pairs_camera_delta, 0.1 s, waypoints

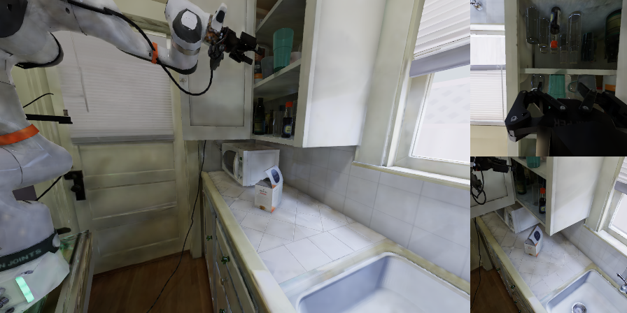R 92 -406 615, 90 24 37, -33 -18 93, 88. Camera 415, 1 -98 -19

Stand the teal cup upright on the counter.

position x=+5 y=-41 z=+0 rotation rx=+1.5 ry=+0.4 rz=-2.5
